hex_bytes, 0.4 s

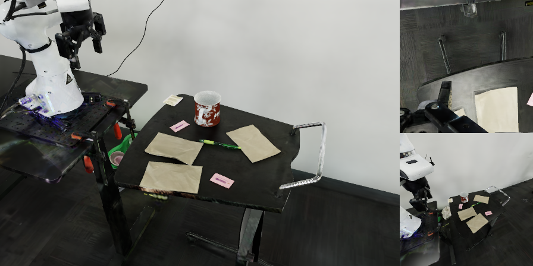R -299 401 815, -3 99 12, 46 -9 88, 82. Camera 705, 0 63 78, 100 0 0

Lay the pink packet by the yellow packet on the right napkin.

4C2ABFB4C79D7082843A3
